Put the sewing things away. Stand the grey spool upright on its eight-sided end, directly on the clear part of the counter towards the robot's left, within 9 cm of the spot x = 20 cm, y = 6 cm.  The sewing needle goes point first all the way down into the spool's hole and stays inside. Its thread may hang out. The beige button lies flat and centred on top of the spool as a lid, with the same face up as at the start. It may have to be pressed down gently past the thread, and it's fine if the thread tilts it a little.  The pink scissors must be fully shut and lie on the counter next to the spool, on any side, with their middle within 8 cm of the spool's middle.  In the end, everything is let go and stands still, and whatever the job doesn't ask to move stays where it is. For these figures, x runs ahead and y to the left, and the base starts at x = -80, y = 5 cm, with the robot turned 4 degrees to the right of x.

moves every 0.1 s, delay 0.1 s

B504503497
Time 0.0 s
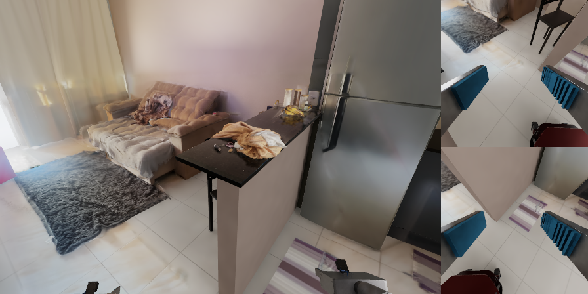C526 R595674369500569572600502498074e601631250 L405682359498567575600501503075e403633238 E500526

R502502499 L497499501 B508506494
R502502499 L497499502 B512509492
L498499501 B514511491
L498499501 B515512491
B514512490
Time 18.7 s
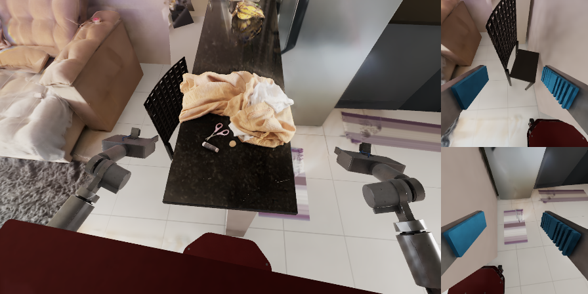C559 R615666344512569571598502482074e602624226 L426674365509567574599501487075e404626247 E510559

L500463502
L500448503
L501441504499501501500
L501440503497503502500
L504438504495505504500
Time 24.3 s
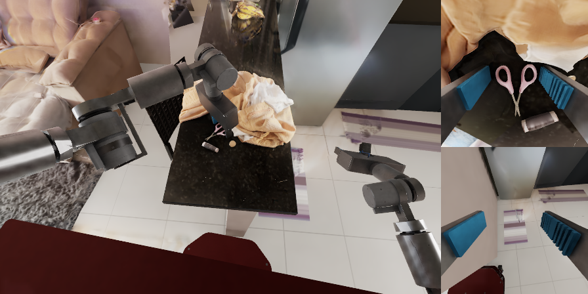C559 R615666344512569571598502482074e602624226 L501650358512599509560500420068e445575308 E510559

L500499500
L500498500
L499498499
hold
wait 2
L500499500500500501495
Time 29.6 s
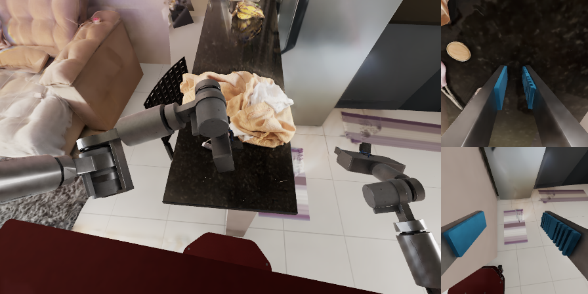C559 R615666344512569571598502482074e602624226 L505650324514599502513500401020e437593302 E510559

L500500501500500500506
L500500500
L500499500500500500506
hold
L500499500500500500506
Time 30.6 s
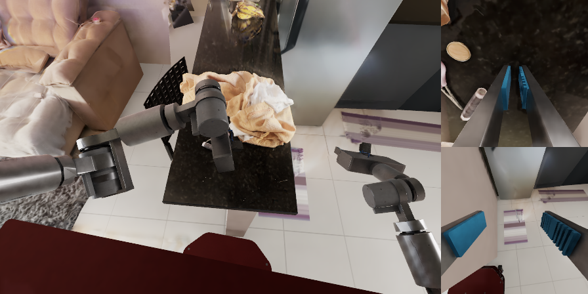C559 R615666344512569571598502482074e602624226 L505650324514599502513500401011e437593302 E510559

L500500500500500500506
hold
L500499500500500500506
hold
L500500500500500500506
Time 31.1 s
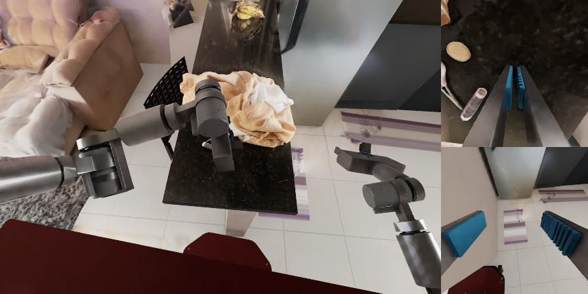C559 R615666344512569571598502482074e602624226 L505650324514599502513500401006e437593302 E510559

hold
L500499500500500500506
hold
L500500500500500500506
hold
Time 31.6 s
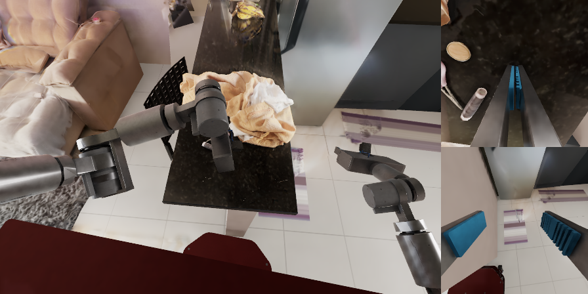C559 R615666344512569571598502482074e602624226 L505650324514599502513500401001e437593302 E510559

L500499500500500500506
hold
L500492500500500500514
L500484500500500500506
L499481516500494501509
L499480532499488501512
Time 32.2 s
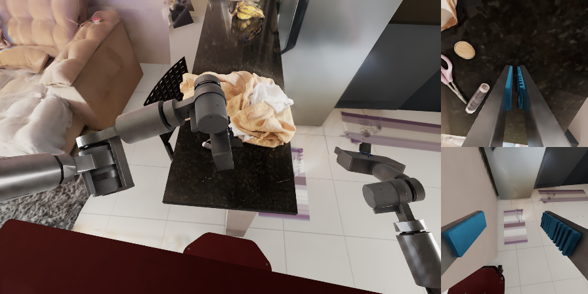C559 R615666344512569571598502482074e602624226 L505646325513599502515500401011e438591303 E510559

L499487540499483502520e515476506
L499495543500479503517
L499497543500482502520
L499498543500486501516
L501502528500492500508
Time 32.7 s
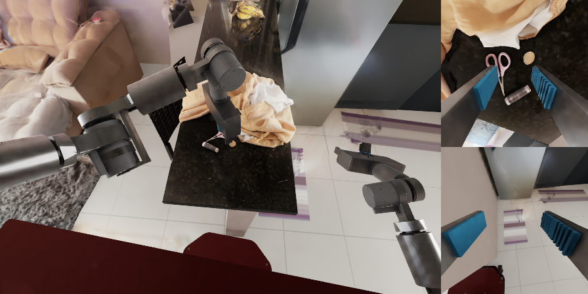C559 R615666344512569571598502482074e602624226 L503643347508600504545500411048e446577306 E510559

L501505514
L502503505e504487501
Le501492502
hold
hold
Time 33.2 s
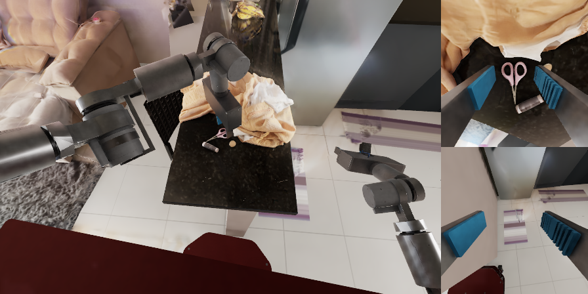C559 R615666344512569571598502482074e602624226 L504644353508600504549500413054e450569307 E510559

hold
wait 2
L500501500
L500503501
L500504501
L500503500
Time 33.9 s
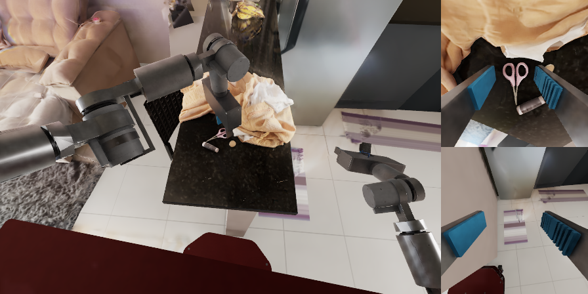C559 R615666344512569571598502482074e602624226 L503645353508600504549500413054e450569307 E510559

L500502500
L500504500
L501504500e504495499
L500502500e503494500
L500503500
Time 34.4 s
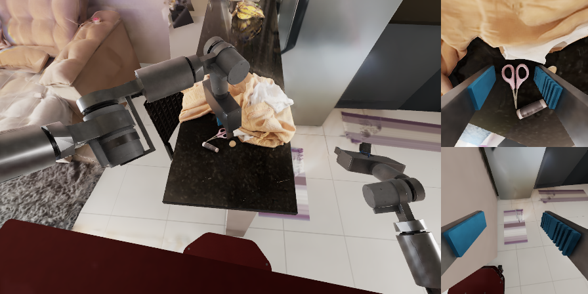C559 R615666344512569571598502482074e602624226 L504647353508600504549500413054e451569307 E510559

L500504501e506496497
L500504501e506496497
L500503500
L500503499
L500503500500501501500e506496497
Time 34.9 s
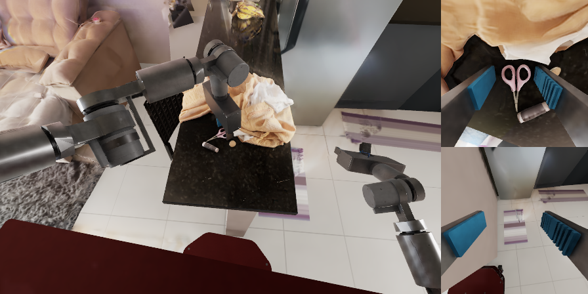C559 R615666344512569571598502482074e602624226 L504649354508600504549500413054e451568307 E510559

L500504500e507495497
L501504499
L500502500
L500502500
L500503500
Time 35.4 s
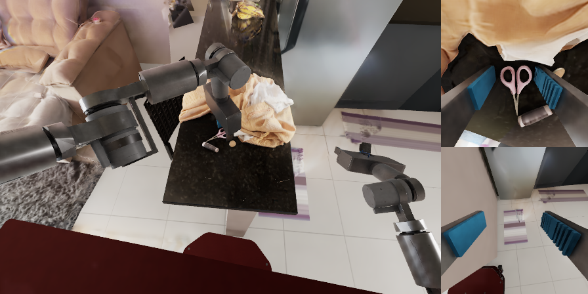C559 R615666344512569571598502482074e602624226 L504650354507600504548500412054e453568306 E510559

L500503500
L500500500
L500500500
hold
L500499500
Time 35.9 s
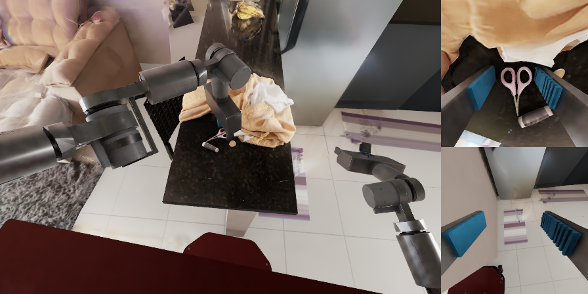C559 R615666344512569571598502482074e602624226 L504650354507600505548501412054e453568306 E510559

L499498500
hold
hold
L500500500500500500495
L500500500500500500495
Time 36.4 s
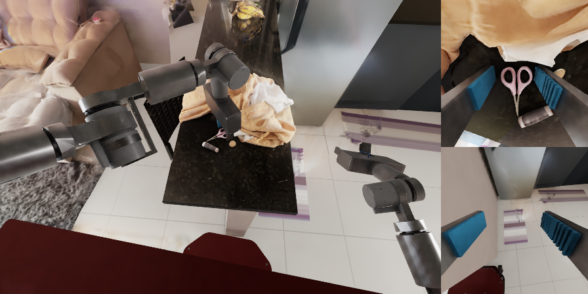C559 R615666344512569571598502482074e602624226 L504650354508600505548500412053e452568306 E510559

L500500500500500500493
L500500500500500500493
L500500500500500500493
L500500500500500500493
L500499500500500500493
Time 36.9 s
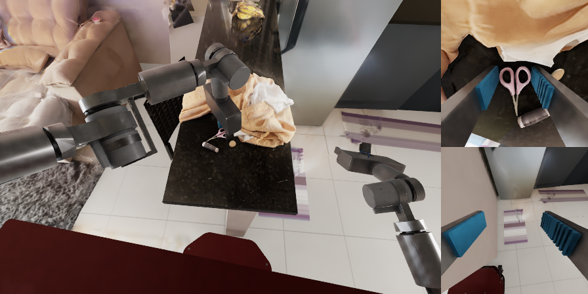C559 R615666344512569571598502482074e602624226 L504650354508600505548500412043e452568306 E510559

L500500500500500500493
L500500500500500499495
L500499500500500500495
L499500500500500500506e502497499
hold
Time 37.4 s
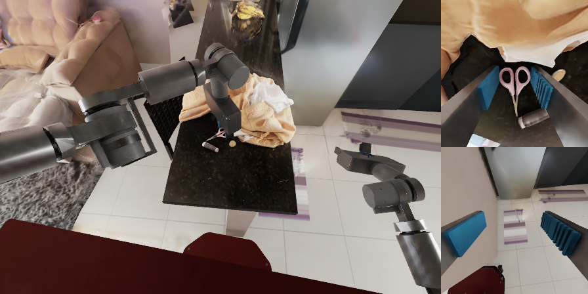C559 R615666344512569571598502482074e602624226 L504650354508600505548501412042e452569306 E510559

Le502499499
Le503498499
Le503497499
L500495500e501496500
L501490500e501495501
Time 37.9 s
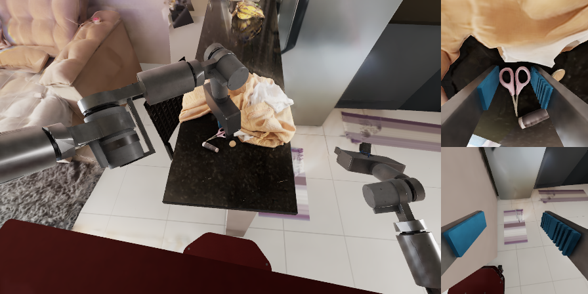C559 R615666344512569571598502482074e602624226 L504650354508600505548500412042e451569307 E510559

L500481496500501500500
L501472491500503500500
L502482478500509501500
L504493465500515501500
L504499460499519500500
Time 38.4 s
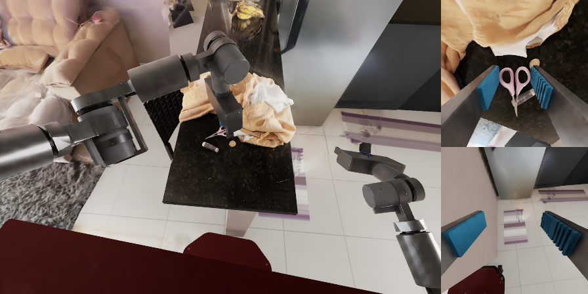C559 R615666344512569571598502482074e602624226 L505641347508600504539501408042e446572308 E510559

L503502462499521500500e494525493
L504504462500520500500e498525490
L505504460500519500500
L503514471500514500500
L501524484500507500500
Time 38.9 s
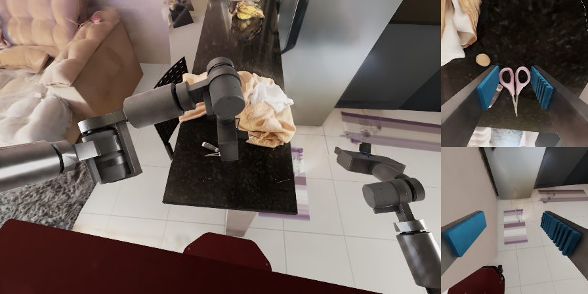C559 R615666344512569571598502482074e602624226 L508643326509600501504500400042e443583305 E510559

L500519493499503500500e502517489
L500511498e504513489
L500505498
hold
hold
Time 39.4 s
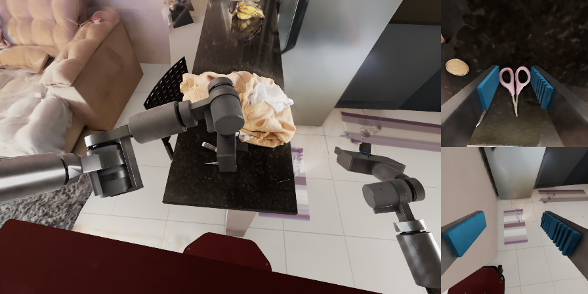C559 R615666344512569571598502482074e602624226 L508650323509600499499500400042e443590301 E510559

hold
L500499500501500500514
L500499500500500500511
hold
hold
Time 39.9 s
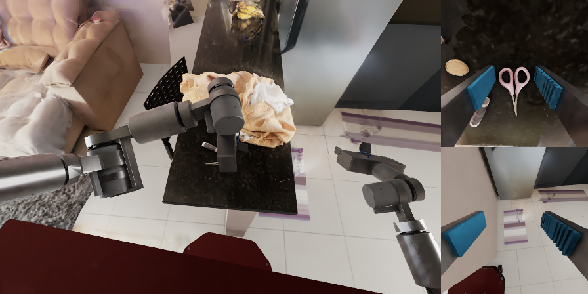C559 R615666344512569571598502482074e602624226 L508650323509600499499500400054e443590301 E510559

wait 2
L500492500
L500485500
L492477507503508504493
L485471514505515508493
L480481520505520512492
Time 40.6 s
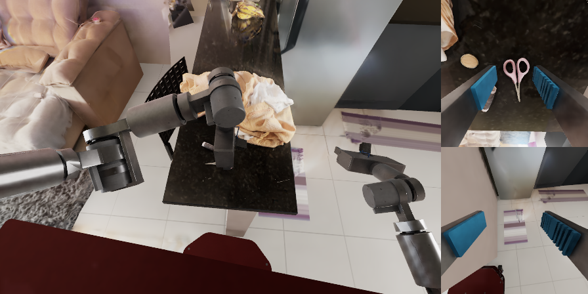C559 R615666344512569571598502482074e602624226 L505643325504600501491502400049e444586303 E510559

L476493523504524515493
L474500524503522514491e508490500
L475505524502519512493e505498498
L485511514501510507495
L495513504
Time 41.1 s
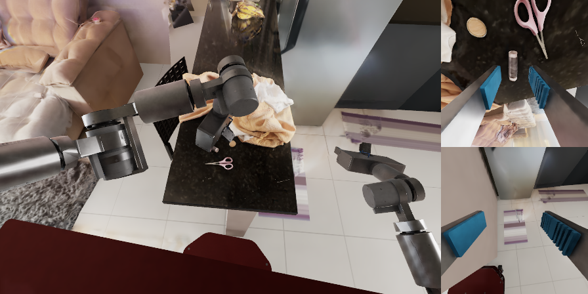C559 R615666344512569571598502482074e602624226 L492642337483598510453500412037e448578305 E510559

L499508501
Le502505496
Le502504497
hold
hold
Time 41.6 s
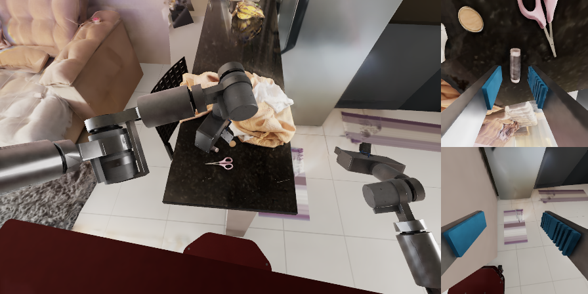C559 R615666344512569571598502482074e602624226 L492645338482598511452501412036e448580304 E510559

hold
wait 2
L500502500
L500504500
L499508499
L500510499
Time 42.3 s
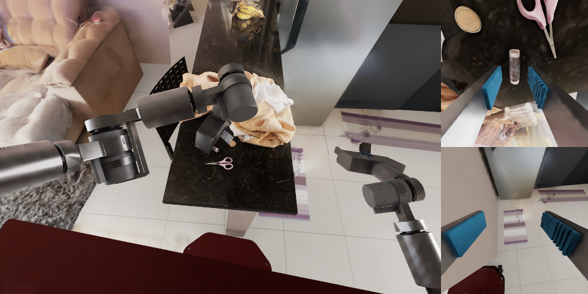C559 R615666344512569571598502482074e602624226 L492646337482598510452500412036e448581304 E510559

L500508499e504509493
L500506500e504509492
L500503499500500500495
L500500500500500500495
L500500500500500500490
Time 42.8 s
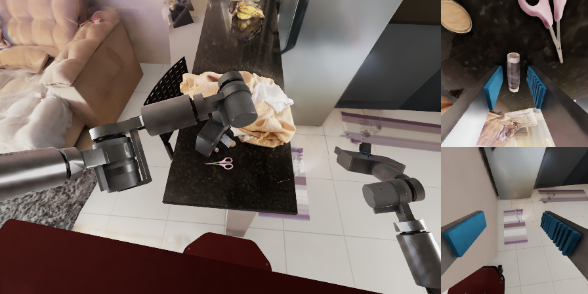C559 R615666344512569571598502482074e602624226 L492649337482598510452500412033e449584302 E510559

L500500500500500500490
L500500500500500500490
L500499500500500500490
L500499500500500500490
L500500500500500500492
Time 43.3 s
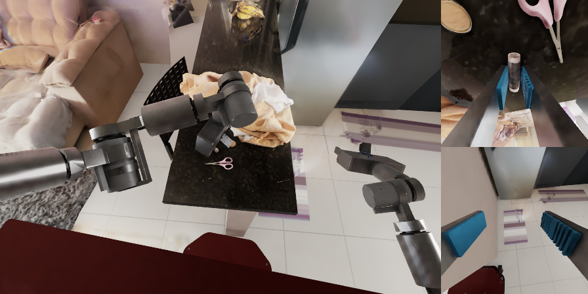C559 R615666344512569571598502482074e602624226 L492649337482598510452500412016e449584302 E510559

L500500500500500500493
L500499500500500500495
L500499500500500500495
L500500500500500500505
hold
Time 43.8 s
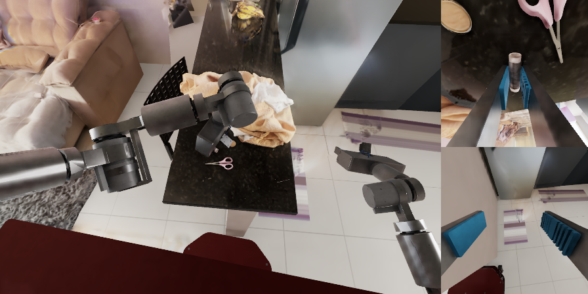C559 R615666344512569571598502482074e602624226 L492649337482598510452500412014e449584302 E510559

hold
hold
R500490501 L500491500
R500481501 L500482500
R501464503e521493510 L502475495497499489500
R501449504e528488517 L504470490494497477500
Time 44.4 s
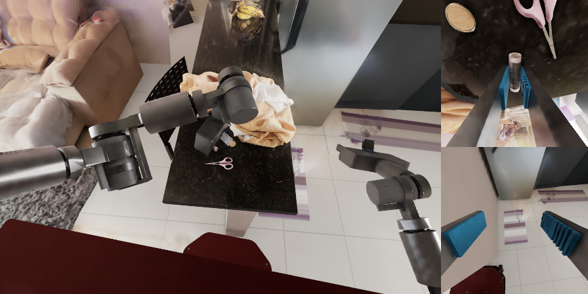C559 R615660344512569571598502482074e603623229 L492645336486599509452501412014e447585302 E510559

R497442503499502502492 L504478486491495470500
R493442500497504504492 L504490481489494467500
R477454492494508509490e499484540 L504496480488494466500
R462465484491512513492e485484541 L504499481487495465500e453542471
R456483480488514513491 L505499481486496465500e458538464
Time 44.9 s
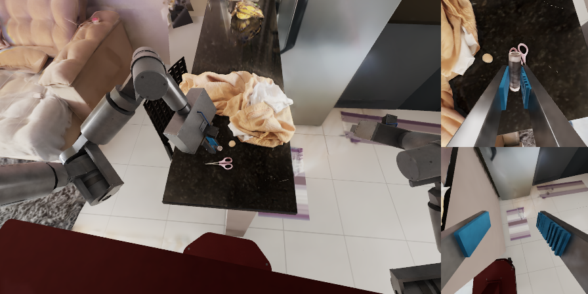C559 R609633342511576564595510471062e607616244 L496636327544589493464510407014e424602297 E510559

R453498477487517515492 L505499480485496466500
R452503476486519515490 L505499479485496466500
R452504477486520514492 L505499478484496467500
R453505476485521513491 L506505475485498470500
R453505475484522512493e470484515 L505511474487498473500
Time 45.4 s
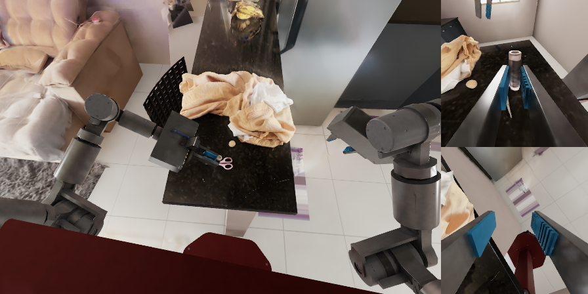C559 R583632329507592539573522435045e587610258 L499635316589540478474505404014e411619275 E510559

R453505476485522509491e475484512 L503514484492499485500
R453505476485520507492 L501516495497499497500
R451506475487519506490 L501508499
R450508474488518505492
R457519477490512503490
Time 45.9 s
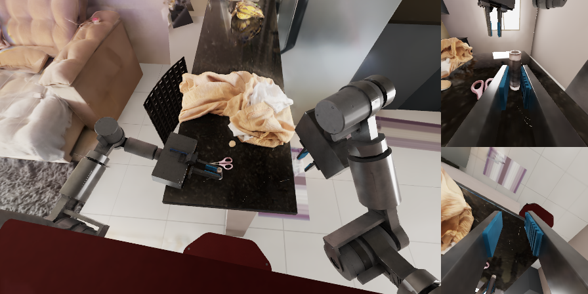C559 R557636315501600510536509407029e572603263 L500641310595521477476501403014e411623267 E510559

R462527480493508501491
R479525488496504501495
R495520497
R500511500e511502500
Re510499504
